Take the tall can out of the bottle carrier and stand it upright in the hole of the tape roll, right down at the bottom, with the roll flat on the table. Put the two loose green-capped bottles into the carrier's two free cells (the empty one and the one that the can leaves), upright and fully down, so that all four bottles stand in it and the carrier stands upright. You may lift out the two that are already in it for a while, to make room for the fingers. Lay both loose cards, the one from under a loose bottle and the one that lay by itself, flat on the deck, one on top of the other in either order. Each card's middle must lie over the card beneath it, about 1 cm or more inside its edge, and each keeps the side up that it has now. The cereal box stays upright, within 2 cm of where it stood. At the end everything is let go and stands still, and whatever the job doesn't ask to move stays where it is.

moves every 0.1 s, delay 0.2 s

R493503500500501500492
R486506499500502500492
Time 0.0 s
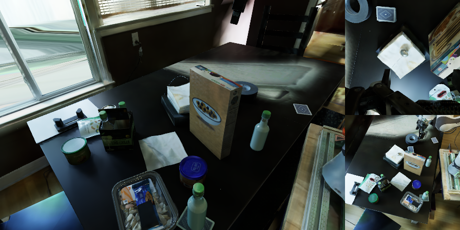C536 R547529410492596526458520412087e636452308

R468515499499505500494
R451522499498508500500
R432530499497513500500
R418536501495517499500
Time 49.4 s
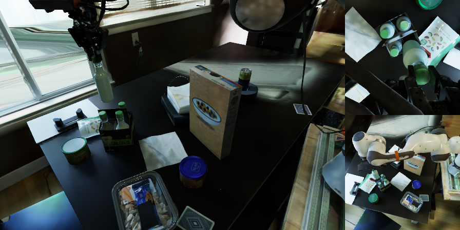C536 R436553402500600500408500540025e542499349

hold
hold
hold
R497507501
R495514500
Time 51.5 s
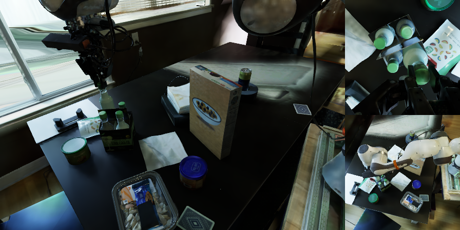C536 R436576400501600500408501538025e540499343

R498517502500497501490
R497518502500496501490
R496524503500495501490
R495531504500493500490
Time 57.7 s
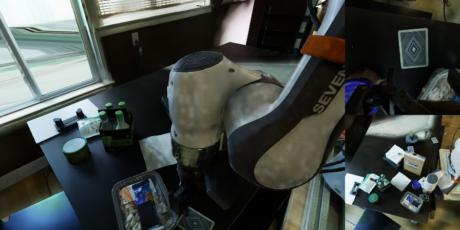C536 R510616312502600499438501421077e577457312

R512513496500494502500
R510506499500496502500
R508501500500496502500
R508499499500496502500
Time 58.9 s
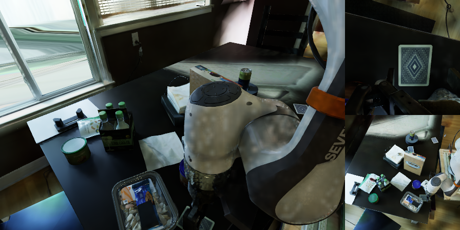C536 R514622310500600500444500417077e572460310

R500497499
R500498499
hold
hold
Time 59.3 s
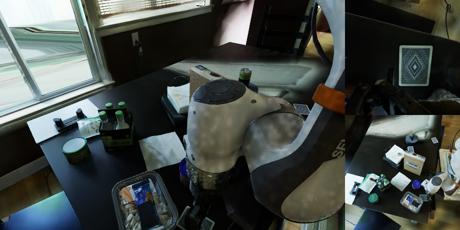C536 R514621310500600500444500417077e573460311

hold
hold
hold
hold
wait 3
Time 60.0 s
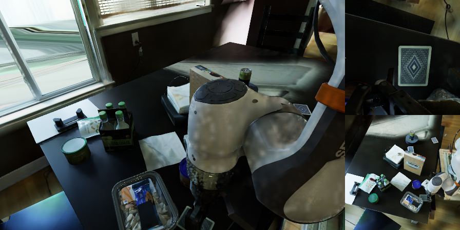C536 R514621309500600500444500417077e573460311

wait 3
R500509500
R500516500
R499528500500501500500
R497538500
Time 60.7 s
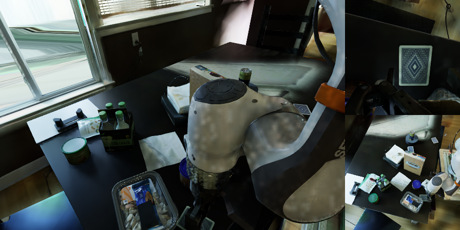C536 R515622310500600500444501417077e572461310

R494540500
R493539500
R492532500
R491526499
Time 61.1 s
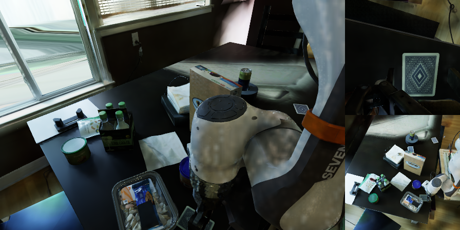C536 R517630310501600501443502418077e566465309

R491519499
R491515498
R492512498
R493510498
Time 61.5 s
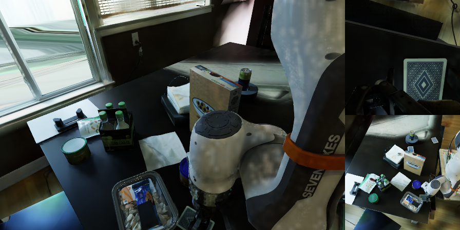C536 R516636310501600502443502418077e560469309

R493508498
R493506499
R493505499
R493504499
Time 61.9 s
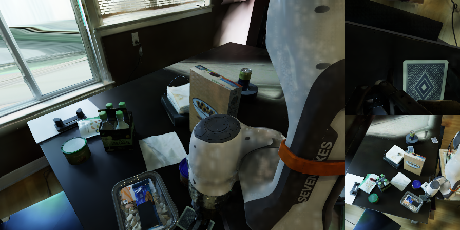C536 R516637310501600502443502418077e559471309

R493504499498499501492
R494503499498499501492
R496502500499499501490
R498501500
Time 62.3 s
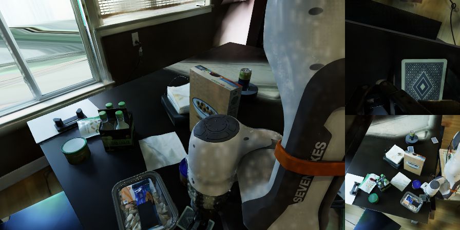C536 R515638310500600500443501418069e558471310

R500500499500500500492
R501500498500500500495
hold
R502501498
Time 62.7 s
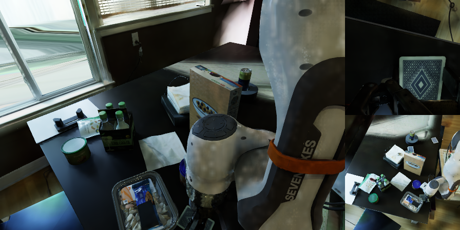C536 R514638310500600500443500418062e557472311

R502501498
R502501498
R502501498
R502501498
R502501498
R502501498
R502497498
R502493498
R502487498
R502481498
R502477499
R502474500
R505477503
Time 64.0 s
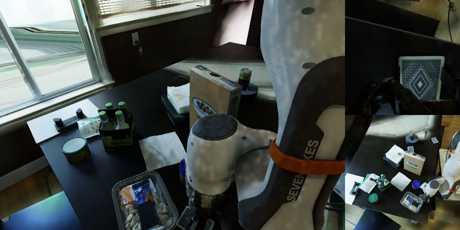C536 R513637309499600500444499417062e558471310

R507480503
R508484504
R508486504
R508487504
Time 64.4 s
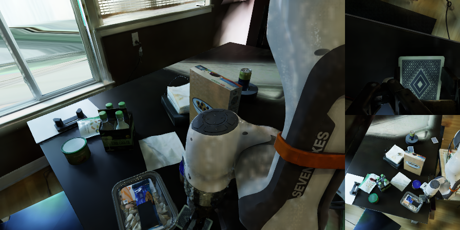C536 R513634309498600500444499417062e560469310

R508488503
R506488502
R504490500
R503494500
